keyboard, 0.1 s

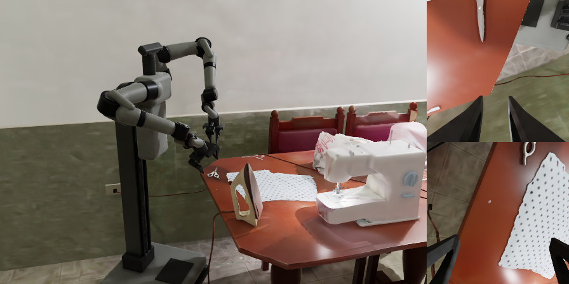R -19 683 1584, 34 86 38, 66 -51 56, 89. L 2 692 1898, 0 100 -1, -98 0 20, 25. Camera 818, 0 34 94, 100 0 0

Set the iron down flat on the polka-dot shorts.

R> d5 r1 s3 i2 e3 l1
